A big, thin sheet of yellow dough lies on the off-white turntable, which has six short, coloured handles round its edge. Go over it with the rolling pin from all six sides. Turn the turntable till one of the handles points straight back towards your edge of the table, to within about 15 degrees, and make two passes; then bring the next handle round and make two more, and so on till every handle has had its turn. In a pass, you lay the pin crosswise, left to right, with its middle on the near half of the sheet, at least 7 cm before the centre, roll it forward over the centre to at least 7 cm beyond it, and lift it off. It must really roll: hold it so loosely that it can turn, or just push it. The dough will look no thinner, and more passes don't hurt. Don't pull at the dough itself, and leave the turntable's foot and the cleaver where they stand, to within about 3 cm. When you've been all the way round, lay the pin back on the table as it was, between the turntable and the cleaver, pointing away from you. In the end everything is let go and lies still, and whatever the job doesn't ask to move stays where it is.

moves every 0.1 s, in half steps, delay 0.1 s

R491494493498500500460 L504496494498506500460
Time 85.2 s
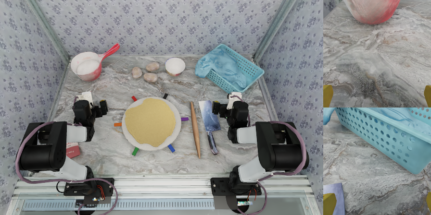C560 R578699376508543590600497493093 L411700377482547587598503519093

R483490485496498500460 L509492487496514502460
R472480472492498501476 L518486475492526505460
R463470460492498501500 L524476466492536505460
R456474447486500501500 L529472460490544505460
R456486439480502501500 L539480453486550505475
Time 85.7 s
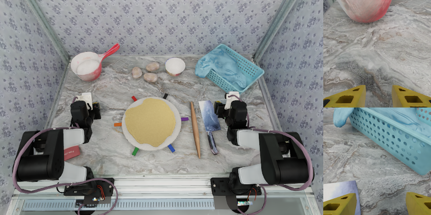C560 R572694373504544590600497497050 L412697373489549587599505510016

R457500433476504500500 L547490447482556507493
R461504430474506500500 L550496441480558505500
R463504432476506500500 L552498438478560505500
R464500434478508499500 L554496440480560505500
R462496438480508499500 L554488444482562505500
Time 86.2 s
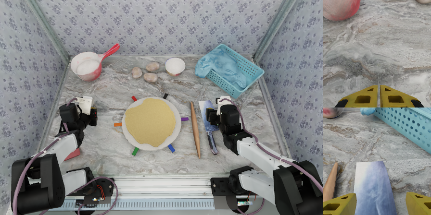C560 R560692360498553585600498504050 L417695364511557581598509481000

R460490443482508499500 L553480446486562505500
R462488444484510499500 L551476447486562503500
R464488446486512499500 L552480442488562503500
R466492446486512499500 L554482438486562501500
R468496446488512499500 L554484434488560501500
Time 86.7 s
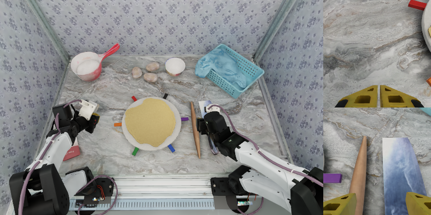C560 R547693348494564577599498510050 L424695354532567567586509450000

R473496452490514501500 L554484434488560501500
R475500458490514501500 L552486434488560501500
R484500469492514499500 L550488433488558499500
R491498479496514498500 L546492437486554497500
R499492490500514498500 L540494445488544495500
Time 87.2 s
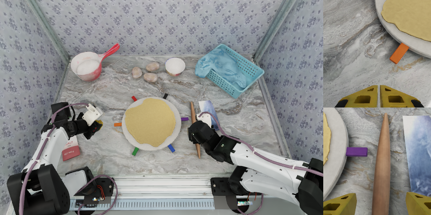C560 R538696338492570571599500512050 L431695344547574548565508424000

R502488496502512498500 L537494453489538493500
R504486500502512498500 L535490460491534493500
R502486502502510498500 L534488464491530493500
R504486504504508498500 L530486470493524492500
R504484504504508496500 L528484472493522490500
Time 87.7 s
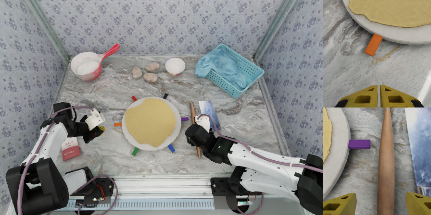C560 R536697336493572569600501509050 L434696338553578534549505413000

R506484506504506496500 L528486472491522491500
R506482506504506496500 L526486474491520491500
R507482508506506496500 L526486476493518490500
R507482508506506496500 L524486476493516490500
R504486506504506498500 L523484480493512490500
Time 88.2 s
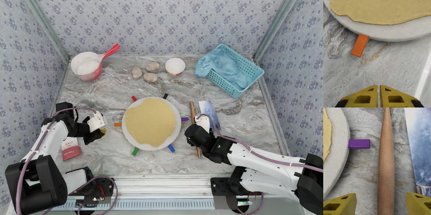C560 R536696336494572569600500508050 L436697335555579527540503409000

R504492504 L521484485493510490500
R504498502 L517482487495506490500
L515482489495506490500
L515482489495504490500
L515482489495504490500
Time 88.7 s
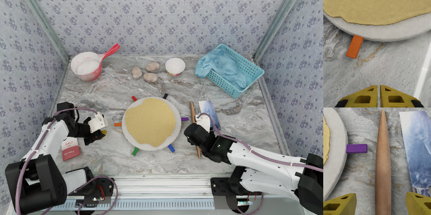C560 R537695336497571571600499506050 L436697334556579524537502407000

L515486491495504490500
L513490491495502492500
L510494493498502494500
L506496496
hold
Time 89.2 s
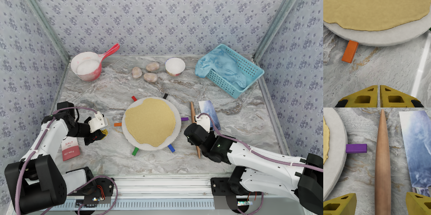C560 R537695336497571570600499506050 L438695332559578522536499407000

hold
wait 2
R499502510 L498506502
R499506520 L500514500504500504500
R498516536 L500526500506500506500
R497524550502498504500 L500538498509500509500
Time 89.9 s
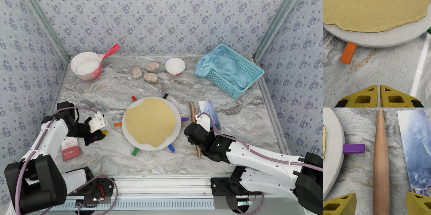C560 R538696338499571570600497504050 L439695332560577521535499406000

R489538545502496504500 L498548496509498511500
R484544531502492506500 L494548500511496513500
R485544517502490506500 L490542507511494515500
R492544507500492504500 L487540509511494515500
R494540502500494504500 L485536509511494515500
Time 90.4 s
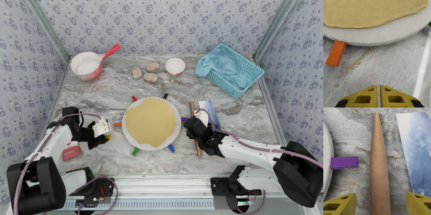C560 R538702345501570571600497501050 L441701330559577522533502406000

R494538498498494504500 L484534507509494515500
R498534496498494504500 L486530507507494516500
R500532494498494502500 L486528507507494514500
R501534492498494502500 L484530505507492514500
R501536492498494500500 L484530503507492514500
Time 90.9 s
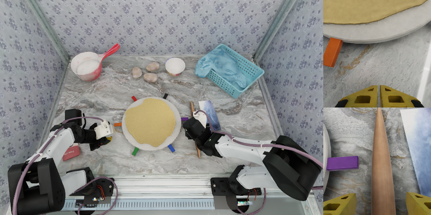C560 R537706346500570572600499501050 L441705330557578524532506406000

R503534490496494500500 L486528503507492514500
R501528492498494500500 L486526505507494514500
R503522492498494502500 L484522507505492512500
R503520490496494500500 L484518507505492512500
R505520488496494500500 L484516505503492510500
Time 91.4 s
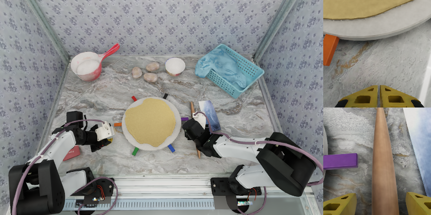C560 R537708346500569572600499501050 L441707330555579526533508406000

R505518488496494500500 L486518503503494510500
R505518488496494500500 L486518503503494510500
R503516490496496500500 L488514503503494508500
R500508496 L490506505502496506500
L494502504
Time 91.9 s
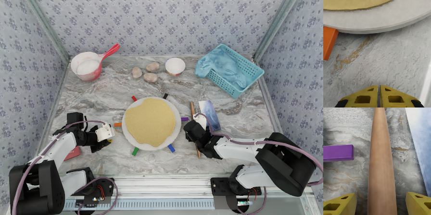C560 R538710345498570571600499503050 L440709330552581528534510407000

hold
hold
hold
hold
hold
R502500500500500498468
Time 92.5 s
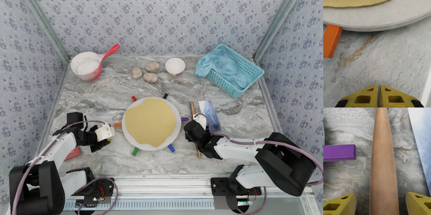C560 R537710345497571571600500504050 L439709331551581529535511407000

R502500500500500498468
R502500500500500498484
R502500500500500498491
R502500500500500498491
R502500500500500498491
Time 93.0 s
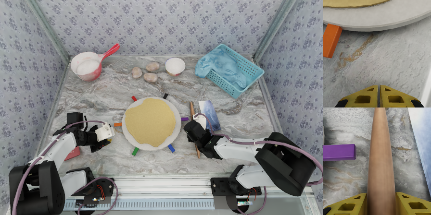C560 R537710345497571571600500504027 L439709331551581529535511407000

R502488500 L502502498496500494500
R502476500 L504504498491500489500
R502450500 L508504495487502485500
R500426500 L510502499485502481500
R492402507 L510494505491502481500
R491394509 L509488509495502482500
R492412503502490502490 L509484509499502486500
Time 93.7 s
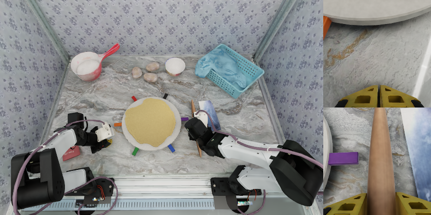C560 R538702345498571570600499504027 L439712329555581522536501407000

R494428496502478498490 L507484510499502488500
R478440493502462498490 L507484508501502490500
R455438493502452500490 L507484508499502492500
R433436494504444502490 L507486508499502492500
R422438495506442504490 L504488506499502492500
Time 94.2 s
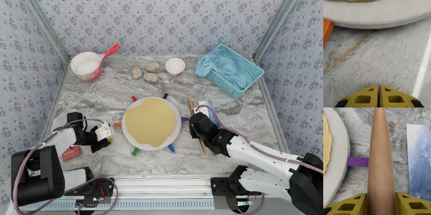C560 R536693343489572568598496520027 L440711330557579522536500407000

R417444493508440505490 L509494511
R413448492509440507490 L515498519
R407448492511438509490 L522498537
R401446495511436511490 L528498552
R395448495513436513490 L528498564
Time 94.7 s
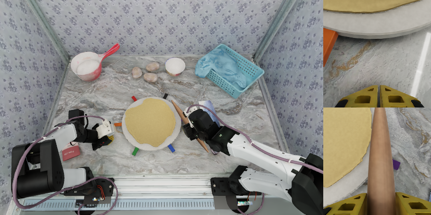C560 R526691341470574560586494551027 L442711332560577519534496406000

R391448495513436515490 L525496571506496502500
R391448495513434515490 L512498565506494504500
R389446495513434517490 L502498560506494504500
R389446495513434517490 L493500571506494506500
R391448491513434519490 L491502583506496506500
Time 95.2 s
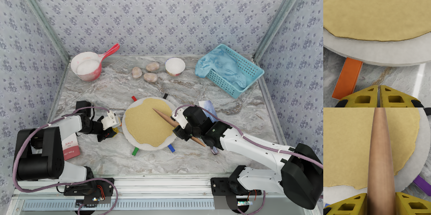C560 R514692339453576545564494577027 L446710342562577518534495406000

R395450491513436519490 L495502599506496506500
R399450489513440519490 L499502600506496506500
R411450490513450519490 L502502584506496506500
R413450490511450519490 L507504574506496506500
R417452489511452517490 L508504564506496506500
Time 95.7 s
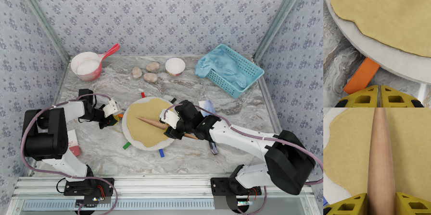C560 R502692337440575529537494593027 L446710357562577518534495406000

R421454491509454517490 L510506559506496506500
R437456490507464516490 L507506544506496506500
R445458488507468516490 L504506536506496506500
R447462487505470514490 L502506530507496508500
R447466485503470512490 L502506530507498508500
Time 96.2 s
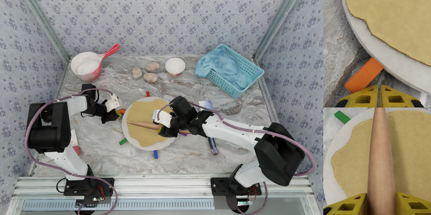C560 R495691337434573519519492598027 L447710363562576519535495406000

R449466487503472512490 L502506530507498508500
R455468485501474512490 L502506528507498508500
R457468483501474512490 L502506524505496508500
R457468483501474510490 L501508522505496508500
R459468485501476510490 L499508520505496508500
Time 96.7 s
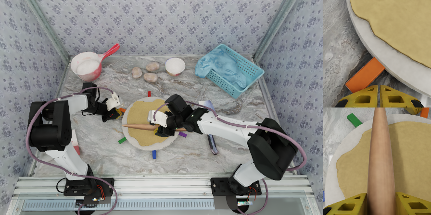C560 R491691337432572513508491599027 L448710365562576519534495406000

R465468484499482510490 L499508520505496508500
R471468486499486510490 L499508518505498508500
R475470486499488510490 L499508518507498508500
R473470488499490510490 L497508516507498508500
R473468488499490510490 L497506512504498506500
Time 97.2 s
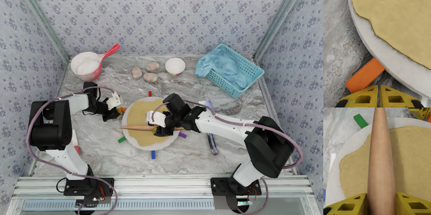C560 R489691336432572509503490599027 L448710366561577519535496406000

R477472489499492510490 L495506508
R487484493498494506490 L496504504
R496494496
hold
hold
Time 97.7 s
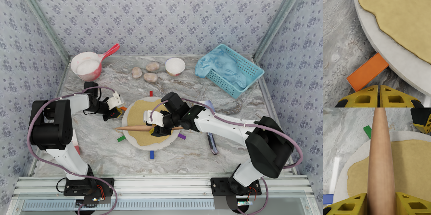C560 R486688335428569506499491600027 L447711367559578521536498407000

hold
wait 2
R499526484506504504490 L492494501
R500548468513506507490 L484490501
R502558464515508509490 L482488501
R505546486508510503490 L468482500
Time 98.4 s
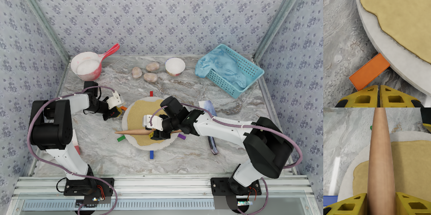C560 R485693329428569504496491600027 L447710368559578522536499407000

R497516520506510506490 L452476497
R496512534500508504490 L451476491
R502530530494506498490 L461482483492504497500
R504528526492504497514 L484490463490506495500
R501518518492502501506 L497494452490506495500
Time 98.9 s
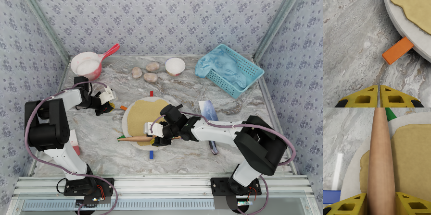C560 R486701328430571503497493600028 L438706372557578526537504407000

R499504510 L501490432492504495500
R504506506 L502484416496502494500
R506506506 L501476396498502494500
R507506508 L501470392502502494500
R507506508 L502476414500502494500
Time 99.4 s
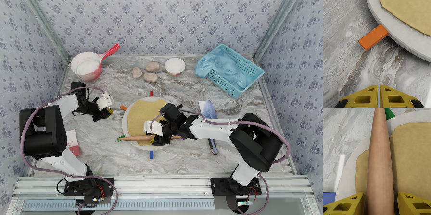C560 R485702329429571500496496600033 L437705363556579525537504407000

R507506508 L506484407498504494500
R507506508 L509488401498504494500
R504506506 L510492407497504492500
R504506504 L512490405497502492500
R502504504 L513492401499502492500
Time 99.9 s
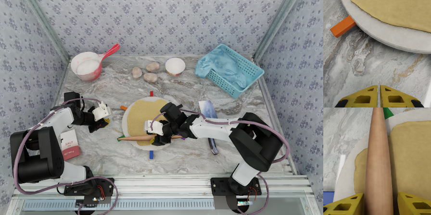C560 R486702330429570500497496600033 L436702349555578528537507408000

R502504502 L516496409495502492500
R503504508 L520496404497504492500
R503504512 L521500400497504490500
R503504512 L520504408495504490500
R499502522 L528506404495504490500
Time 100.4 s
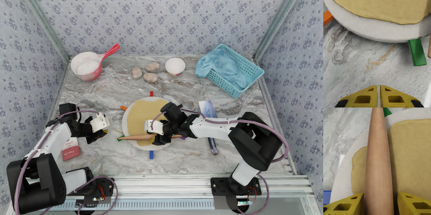C560 R486703331429571501497497600033 L436700336554578532538512408000

R496498530 L536510401495504490500
R494494528 L534512410493504488500
R495494542 L544516411493502488500
R495496552 L554524410493502488500
R497496544 L549526419491502489500
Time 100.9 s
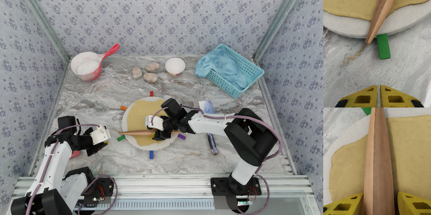C560 R486703338429570503499495600033 L440701325553577535537516409000

R499500548 L550530437489498491500
R501502550494494496500 L551538451483494491500
R499502540494494496500 L543540459488494495500
R501502548494494496500 L533534486492488497500
R501502548492494497500 L526532506496482498500
